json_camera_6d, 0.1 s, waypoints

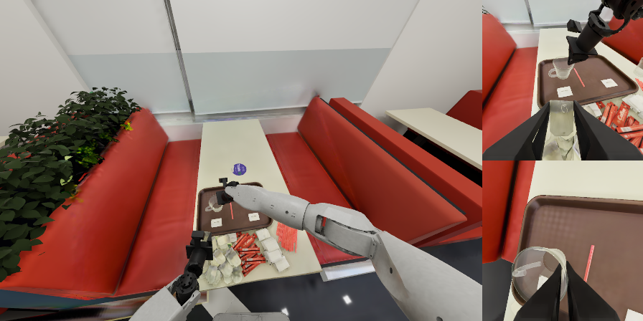R -106 224 870, -35 42 84, 91 -7 41, 7. L -154 327 673, 6 -34 94, 100 4 -5, 38. Base. Camera 847, 0 -72 -70
{"right": {"position": [-0.106, 0.224, 0.870], "rotation": [-0.230, -0.904, 0.360, 0.908, -0.066, 0.415], "gripper": 0.007}, "left": {"position": [-0.154, 0.327, 0.673], "rotation": [0.024, -0.940, -0.341, 0.998, 0.044, -0.049], "gripper": 0.038}, "base": [0.000, 0.000, 0.000]}

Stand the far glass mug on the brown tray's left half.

{"right": {"position": [-0.111, 0.226, 0.873], "rotation": [-0.230, -0.904, 0.360, 0.908, -0.066, 0.415], "gripper": 0.000}, "left": {"position": [-0.154, 0.327, 0.672], "rotation": [0.022, -0.945, -0.326, 0.998, 0.040, -0.049], "gripper": 0.028}, "base": [0.000, 0.000, 0.000]}
